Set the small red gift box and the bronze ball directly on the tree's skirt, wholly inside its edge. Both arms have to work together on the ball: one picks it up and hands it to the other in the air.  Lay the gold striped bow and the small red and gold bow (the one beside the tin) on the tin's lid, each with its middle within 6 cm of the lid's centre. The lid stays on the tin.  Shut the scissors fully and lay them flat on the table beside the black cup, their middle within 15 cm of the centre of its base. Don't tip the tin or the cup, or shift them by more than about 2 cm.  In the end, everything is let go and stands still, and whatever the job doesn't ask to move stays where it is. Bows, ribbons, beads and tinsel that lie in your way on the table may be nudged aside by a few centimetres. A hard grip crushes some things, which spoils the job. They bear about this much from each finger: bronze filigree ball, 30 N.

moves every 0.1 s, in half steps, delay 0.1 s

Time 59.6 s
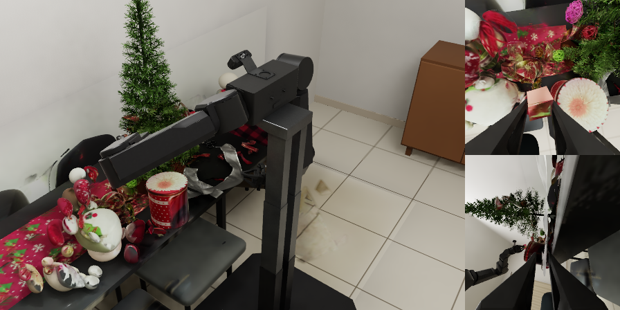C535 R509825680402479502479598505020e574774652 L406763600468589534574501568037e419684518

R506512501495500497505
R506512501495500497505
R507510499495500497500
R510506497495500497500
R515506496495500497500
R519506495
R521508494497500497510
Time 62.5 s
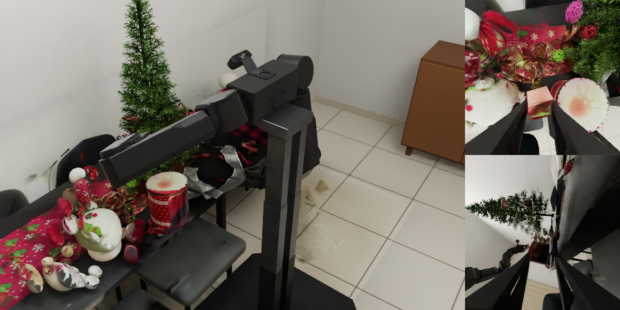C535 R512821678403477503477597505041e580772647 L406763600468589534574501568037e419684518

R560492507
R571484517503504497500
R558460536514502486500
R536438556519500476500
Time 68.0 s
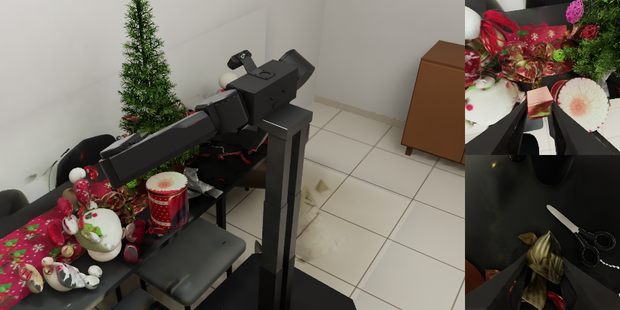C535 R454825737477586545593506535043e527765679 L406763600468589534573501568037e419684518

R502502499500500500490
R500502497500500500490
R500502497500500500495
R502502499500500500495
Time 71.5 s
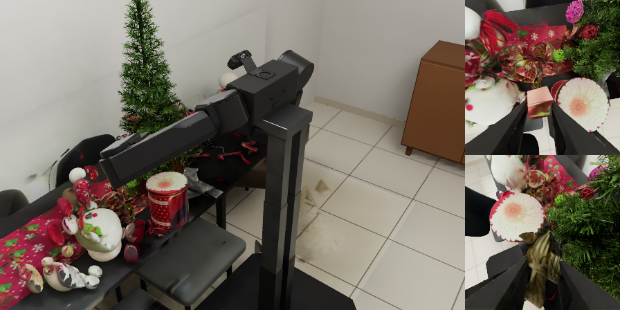C535 R449771644444576469455503589038e545767684 L406763600468589534573501568037e419684518

R390528404504496489500
R411532423504498489500
R432532439504496489500e413468486
R462538469505498493500e446472513
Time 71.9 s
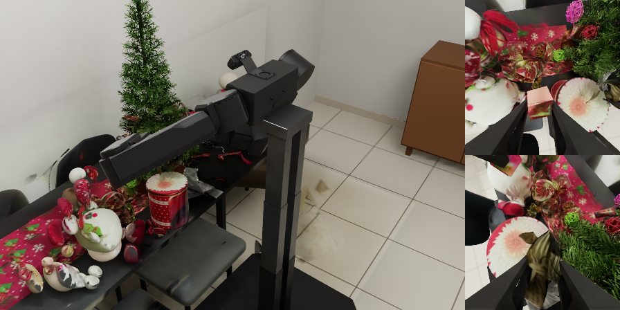C535 R430775627449580469454505589038e523765675 L406763600468589534573501568036e419684518

R481540487507496496500
R499544493503498495500
R502542493
R505528496e497494513
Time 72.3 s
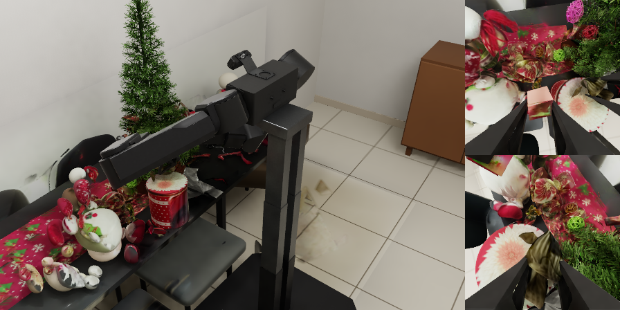C535 R425780625450581470454504589038e517762676 L406763600468589534573501568036e419684518

R506518495e494494512
R504514499504496499500
R501508507
R502510506
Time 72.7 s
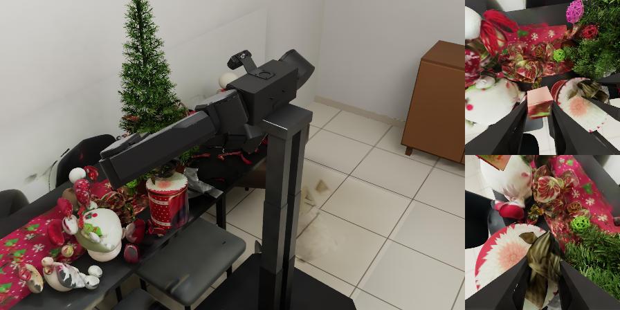C535 R426782623450581469453505588038e516762676 L406763600468589534573501568036e419684518

R501508504
R500506503
R500504503
hold
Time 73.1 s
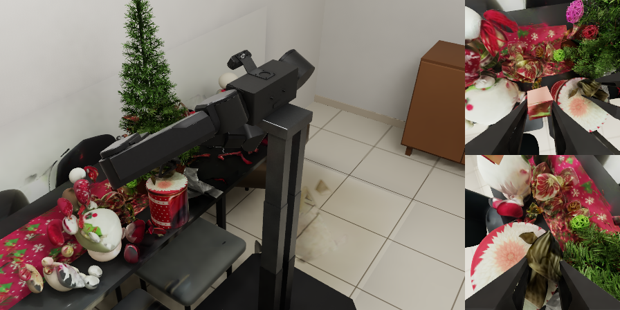C535 R426782624451582470452504588038e516761677 L406763600468589534573501568036e419684518

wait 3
R502500493
R504500486
R504498486
R504498486e492494506
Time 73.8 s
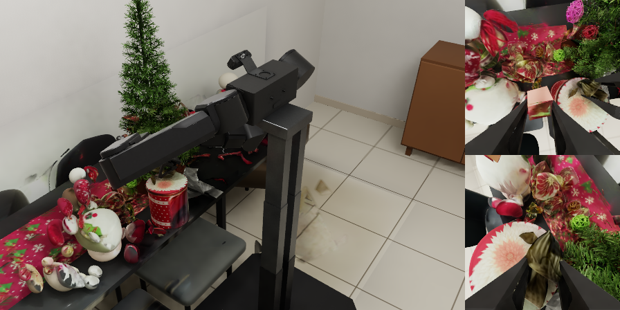C535 R426783624450582470453503588038e516761677 L406763600468589534573501568036e419684518

R504496486e490492510
R505498491
R500494497498500501514
R502494496498500501512
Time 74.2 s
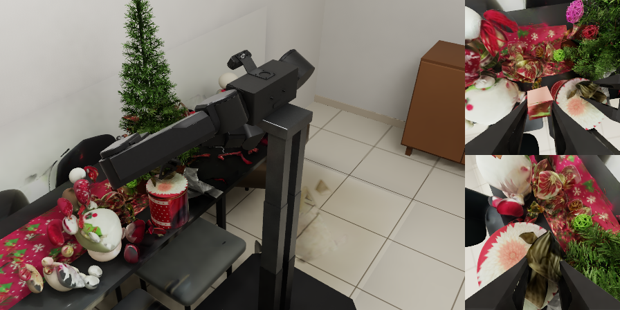C535 R427783623451582471453503588040e515760678 L406763600468589534573501568036e419684518

R500494497498500501507
R500496497
R500496497
R500496497
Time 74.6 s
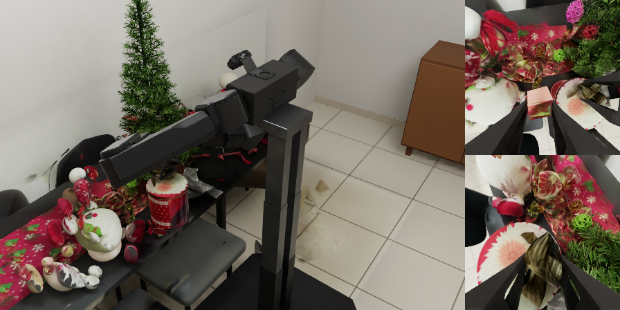C535 R426783623451582471453503588049e515760678 L406763600468589534573501568036e419684518

R500496497500500500517
R502498499500500500517
R504484499498500504509e500494516 L509498505502500496500
R508472504496500508500e505494522 L518496509501500492500
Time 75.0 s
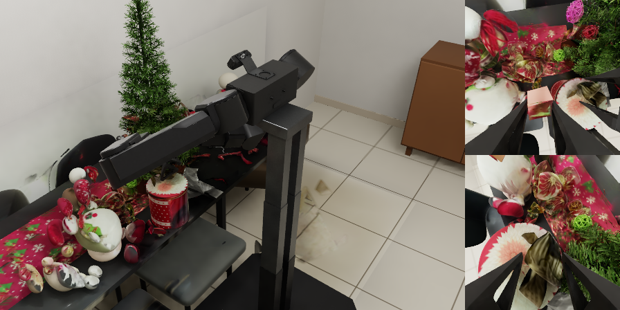C535 R427783622451582470453504588065e516760679 L406763600468589534573500568036e419684518

R521446516495500519500 L542492523503504482500
R529424523491504528500 L559482537509506477500
R559434534488506533500 L579474552512508470500
R583460546484506534500 L596472564512510461500
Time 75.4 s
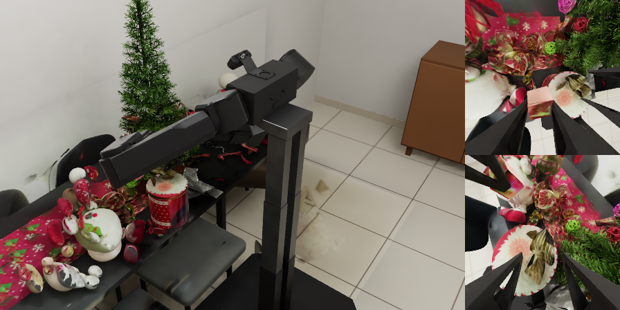C535 R431771625439572467453501588065e523760685 L415762601482592535572488568036e419685518

R614488564482506532500 L602472575516512459500
R623492576485508535500 L599478572516512459500
R628492579485510535500 L597490573515512457500
R627492572484508534500 L599504575512510454500
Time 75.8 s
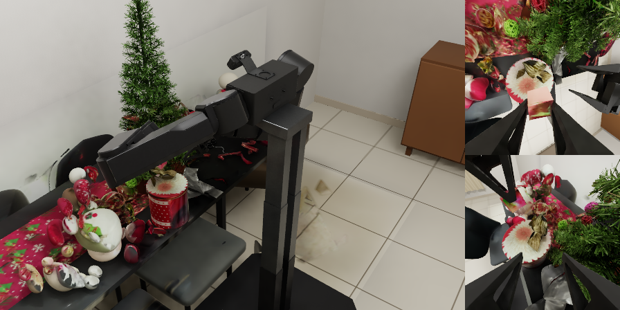C535 R451767638421547462457500590065e554762695 L435758614514589543567460562036e416689524

R616506571483506537505 L591520578512508454500
R608524570481504541505 L581530581510508456500
R588554565478500543500 L570544580508506455500
R570586562477496544500e556478493 L565548584508504455500
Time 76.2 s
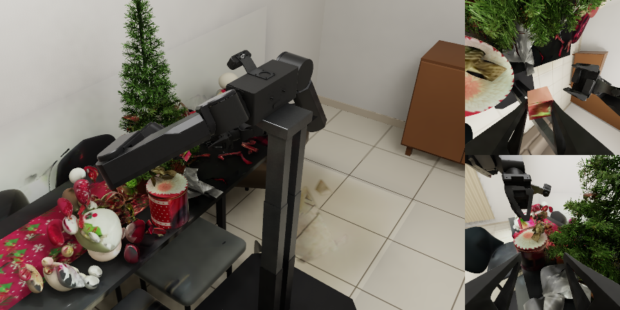C535 R474762649410506457457500590069e586752702 L456760629546575548554434552036e411701536

R550604562479496538500e517504483 L561554582506502457500e516622564
R541602557481500531500 L561554582506504457500e532632559
R521578539487502519500 L554548572507502461500
R509558521492502506500 L538542562504500471500
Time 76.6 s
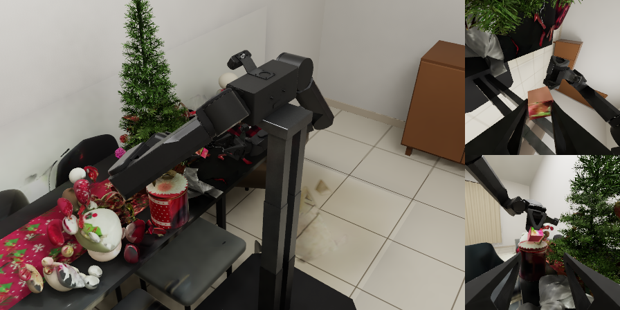C535 R486774659417469454452499588069e592750701 L471769644569553548533417545036e413722549

R502532509 L517528543502498480500
R495522504 L511524527500496487500e536560507
R493512501 L509514514499498493500e532548498
R493510498 L506504511501496494500
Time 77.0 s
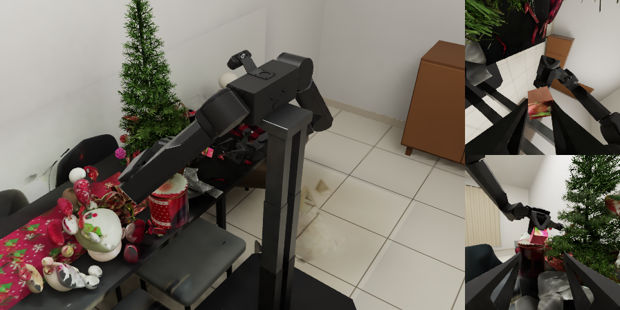C535 R488778661417466455452499588069e591751700 L475773651575544549523413543036e417732555

R492510499 L498500507
R492510499 L497500505
R494508499 L498498507
R500506500 L498498507
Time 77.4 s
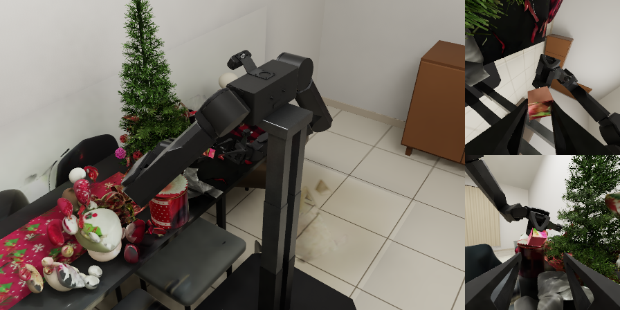C535 R487778661417466455452499588069e590752700 L476774651576543549522413543036e419735555

R500504500 L498500507
L499500506
hold
hold
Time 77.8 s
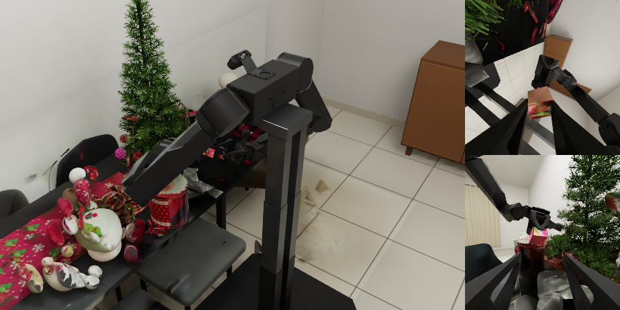C535 R487779661417467455452499588069e590752700 L476774652575543550522412543036e419735555

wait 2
R491496492
R483492483
R466480468
R455470457
R453458458498498507500
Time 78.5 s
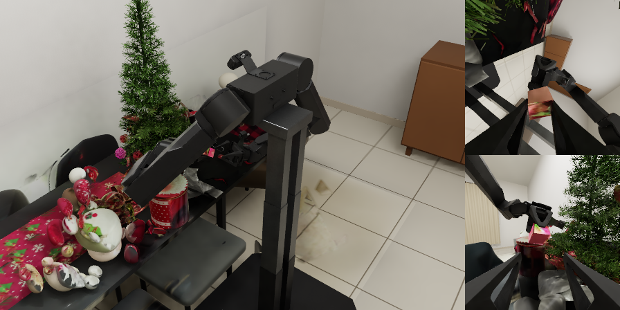C535 R483780657416470455453500588069e588754698 L476773652575543550521412543036e419735555

R459458466496498508500
R470468478
R473474483
R486478489498500504495
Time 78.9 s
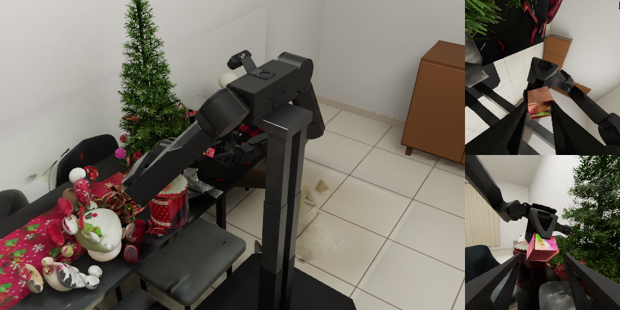C535 R475776652417468455452500588069e583758695 L476773652575543550521412543036e419735555

R495480494498500504495
R502486496500500503490
R502486496500500503490
R502486496498498501490
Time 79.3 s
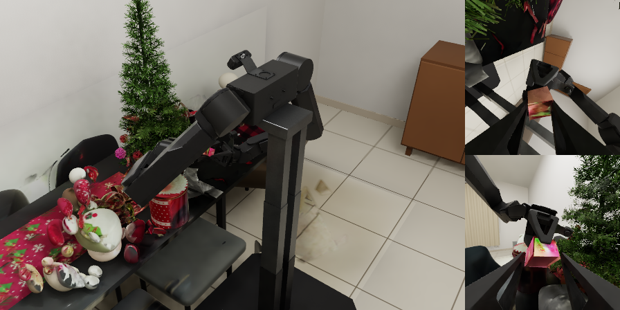C535 R473775651417468455453499588058e581759695 L476773652575543550521412543036e419735555

R503486497497498503490
R503490500500500503490
R501494502501500502490 L502502499500500500505
R502494499498500501495
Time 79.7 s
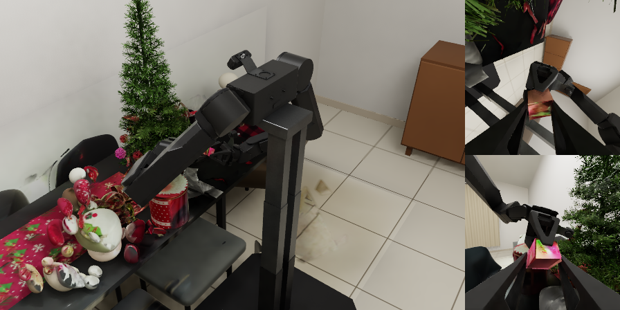C535 R473774650417467455452500588049e581759695 L476773652575543550521412543036e419735555

R502494499498500501495
R502494499498500501495
R502494499498500501505
R502496499
R500496500 L500504497
R500496500 L500504497
L500504497
L500504497
L500504497
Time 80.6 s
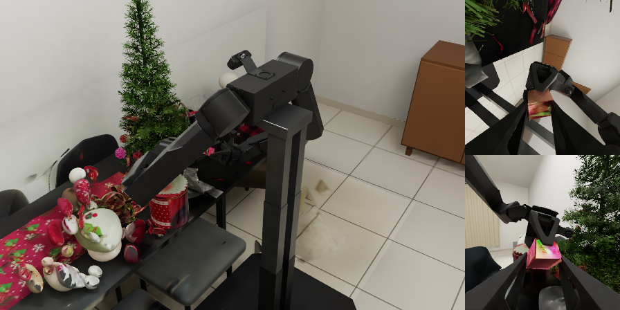C535 R473774651417467455452500588049e581759695 L476773652576543550521412543036e420736555

L500504497
L500504497
L500504497499500498514e520526489
L500504497499500498506e528534487
R500508500 L502508499500496500522
R500516503 L502506493498502501518
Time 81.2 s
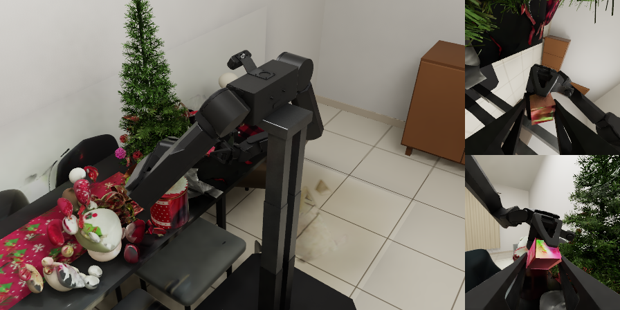C535 R474772650418465455452500588048e582759695 L475772653575542551520412542048e422738554

R510520510505502493500 L493498488497502505511
R522524518505504491500 L481490482496502508500e518514478
R539534535505508483500 L451470468496500521500e506492459
R553544555507512477500 L431452456496494527500
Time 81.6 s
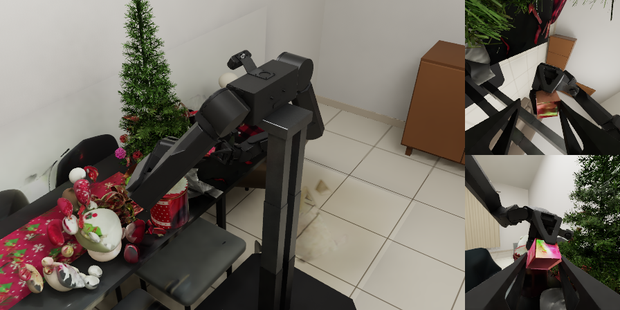C535 R475773651417467455453501588048e583758695 L473773650574548548526415546061e422737552

R531554586511516473500 L411442428493498539500
R506558603510516471500 L393428422494498546500
R486566625512518470500 L395428418493500549500
R479582646516520466500 L400434419491500549500e489402426
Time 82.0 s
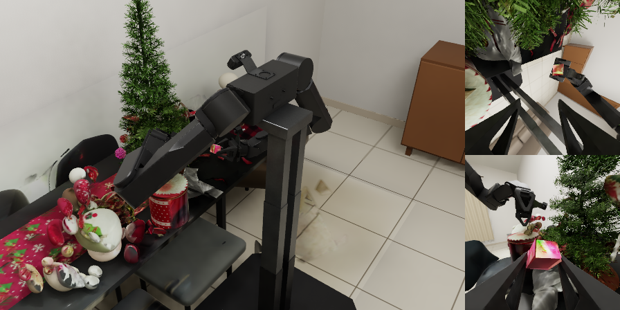C535 R480781665409484462461505592048e590752700 L455765636557569544545429554061e417723540

R460584651518524465500 L390448432488498549500e495412443
R447586641515524462500 L377458448489498550500
R425580620515522465500 L367480469488498549500
R406576607515522467500 L366500480485496545500
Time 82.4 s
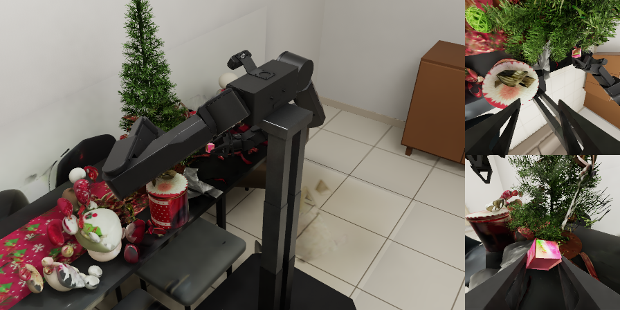C535 R472797690404512474475504597048e583750706 L431756623528588538567454558061e415705530

R390568584509522470500e396538492 L358518497484492544500
R390572577508522468500e386534487 L357522508486492543500
R397562560506518479500 L366532529486494540495
R406554546506512488500 L377542546485494538495
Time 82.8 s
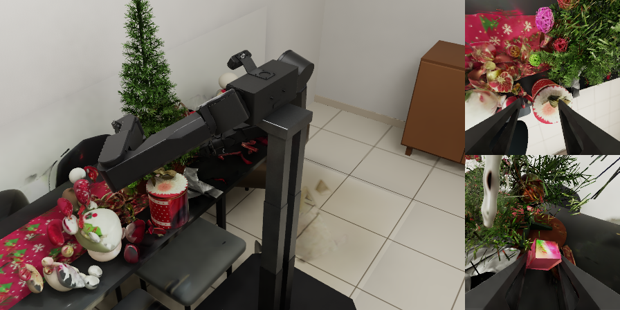C535 R451808704406532487487501599048e564755705 L402759622494596529576485563061e412700534

R415556528502508490500 L396548556486494534490
R416560511501504492500 L408552554486494534490
R424558502500502490500 L437570533489494522490e485524571
R432554501500502490500 L465590518492494506490e496530552
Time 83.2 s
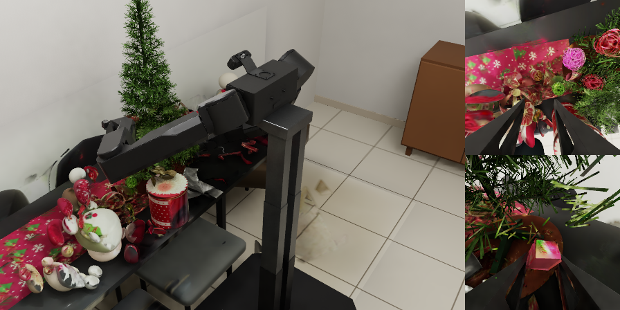C535 R431814707406534492491500600048e542756703 L382769633469593521576511564046e407705549

R458546508502502493500 L479610496492492499490
R478546510502502490500 L487624493493492498491
R493544511502502490500 L497630487488494492495
R492538509502504490500 L493618488488494489500
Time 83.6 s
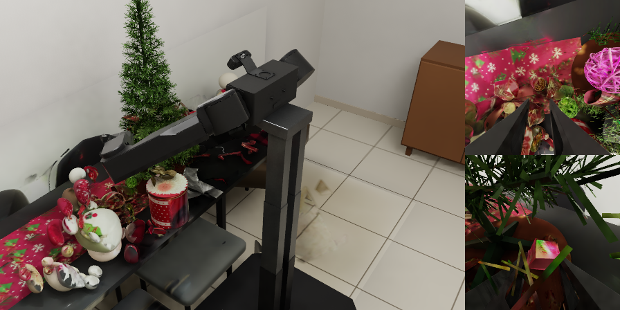C535 R421820706406534491491500600048e525753700 L377789634466593518575515565032e407712558

R497526505502502493500 L477594490490490488500
R500516503 L474586487489488486500
R505514506 L477566488490488488500
R505512506 L486552489491490489500e506516539
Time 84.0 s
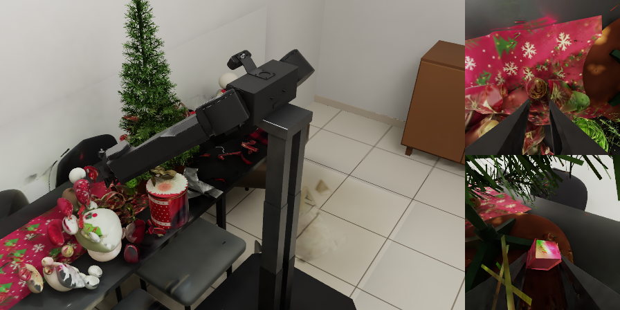C535 R420822707407536493492500600048e520752698 L373806634474596512574512566031e409719566

R502508506 L495530491495494494500
R501508504 L495512494494496499500
R500504503 L497496505
L501496507
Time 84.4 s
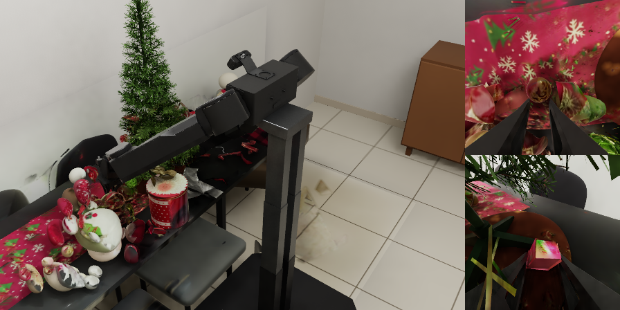C535 R421823708407537493492500600048e520752699 L372812632477597508573511568031e409720570

L503498507
L503500507
L505500506
L501500504
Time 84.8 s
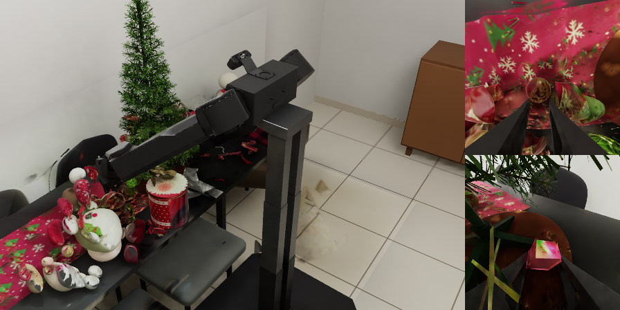C535 R420823707407537493492500600048e519751699 L373811632478597508573511568031e409720570

hold
hold
hold
hold
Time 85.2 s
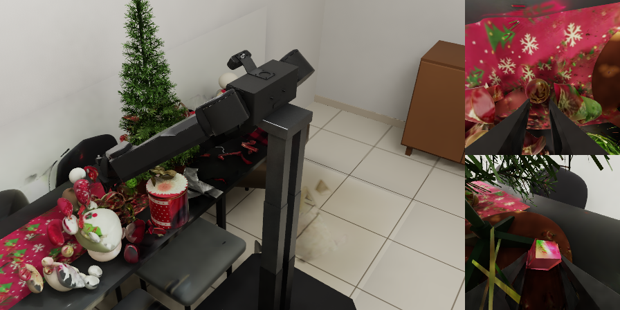C535 R420823707407537493492500600048e519751699 L372811633477597508572511568031e409720571

hold
L499504498499498496512
L495506497497498493512
L489508496497496493523
L488508494495494491517
R500502500500500500514 L486504496495494491522
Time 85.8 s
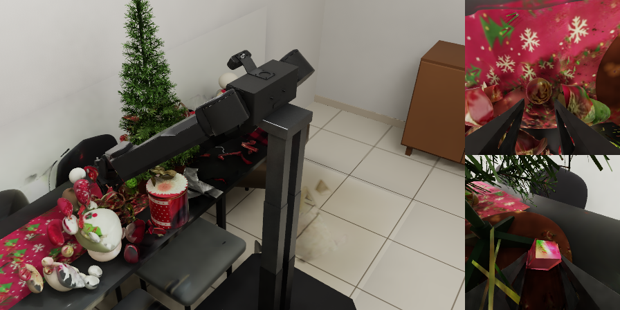C535 R420823707407537493492500600048e519751699 L372813631482598505572510569053e410721573

L483498501497494493514
R500500500499500498516 L487508503
R500500497500500500508 L491520505500498500496
R512494498500498503500 L498532501502498499495
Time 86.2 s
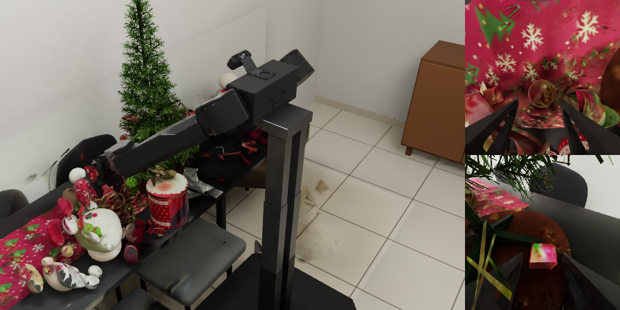C535 R421824708408538493492499600066e520752699 L370815631485599502571509570069e410722577

R526494500 L500538497
R557488500498494501500 L505544491
R596494510497492500500 L504540489
R617486508500492500500 L504524492
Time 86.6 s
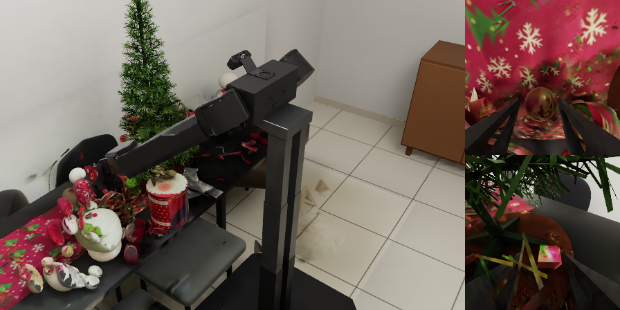C535 R425821706408538488487499599067e528753701 L369821632485599503571509570065e412724580

R611468501500490503500 L503510495
R612446479498486507500 L503504497
R619442476498486504500 L504504499
R615446474498486504500 L504504499
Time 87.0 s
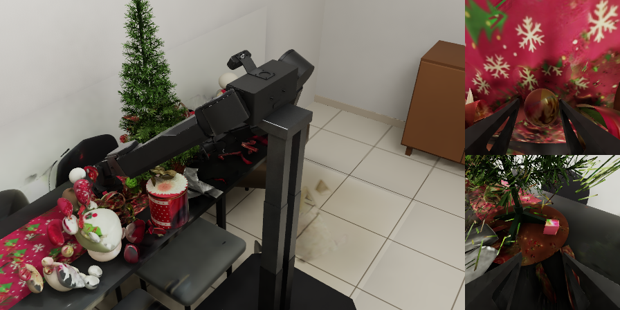C535 R448817705410539481480500598067e553754707 L369822631485599502570509571065e413725582

R603454478500488503500 L504504499
R566460483500492503500 L503504497
R544470490e552490497 L503504497
R522482495e529500492 L503502497
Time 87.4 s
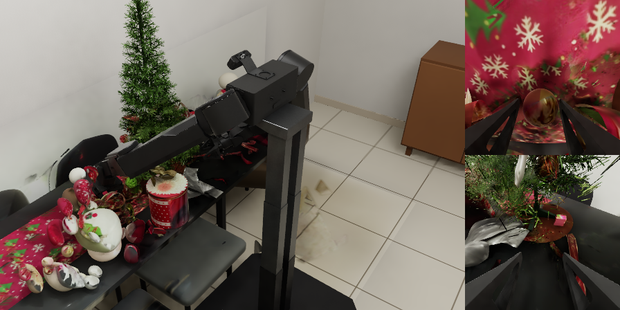C535 R465811702411539475473500596067e572750710 L369823632486599503570508571065e413725582

R514492499 L500502497
R510498502
R510496502
R511496504
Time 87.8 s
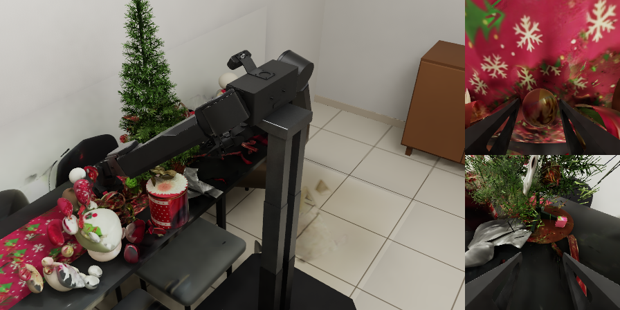C535 R466809701411537474473500596067e574750709 L370823632486599503570508571065e413725582

R510500502
R507502502
hold
hold
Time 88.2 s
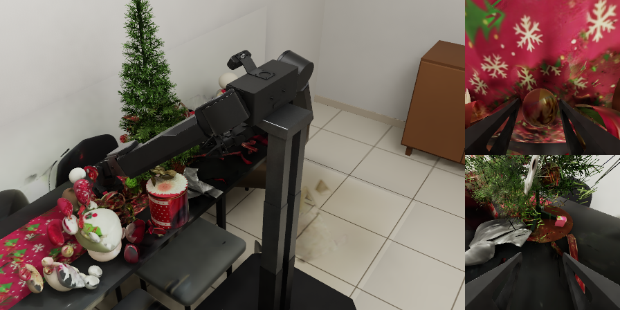C535 R467809701411538475473500596067e575750709 L370823632486599503570508571065e413725582

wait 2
L500502500498500501495
L500500500498500501495
L501500502500502500492
L501502502500502500492
L500502500500500500492
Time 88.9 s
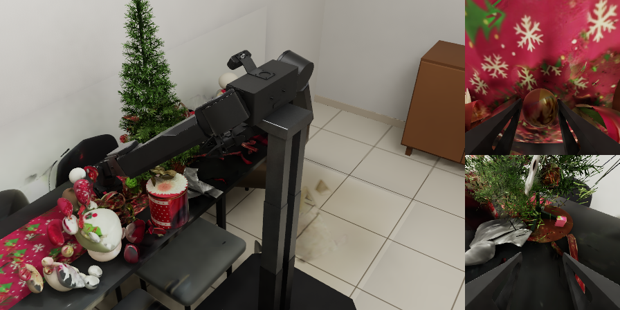C535 R467809701411538475473500596067e575750709 L370823631486599503570508571055e413725582

L500500500498500501492
L500500500500500500495
L503502503500502500495
L501500502500502500506
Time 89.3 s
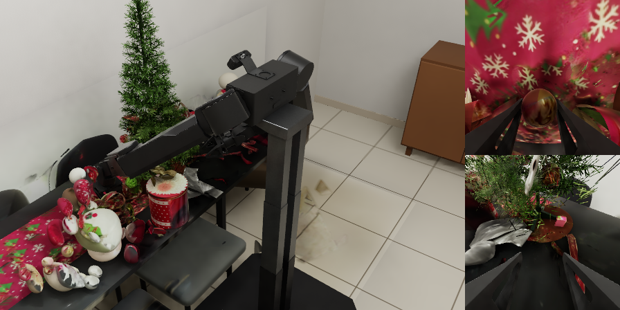C535 R467809701411538475473500596067e575750709 L369823631486599503570508571053e413725582

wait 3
R502498499500498503500 L501488502501502502500
R503496497 L501476502502502506500
R509494495 L505456506506506511500
R514486489498498504500 L500442497507508512500
